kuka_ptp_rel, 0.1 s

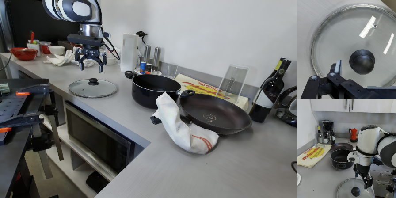R joints 36 17 -2 -146 3 163 -33, 374 249 105, -2 0 -100, -90 43 2, 88. Camera 301 -519 342, 43 79 -43, 90 -42 13

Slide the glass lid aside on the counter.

PTP_REL {A1 0.19, A2 0.66, A3 0.06, A4 0.41, A5 0.05, A6 0.26, A7 0.20}
